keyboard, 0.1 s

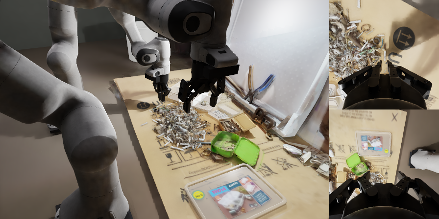R 108 345 570, -3 100 -1, -90 -3 -44, 85. L -16 597 1090, 0 100 0, -68 0 74, 17. Camera 647, 0 53 85, 100 0 0

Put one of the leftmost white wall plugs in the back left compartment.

L> f3
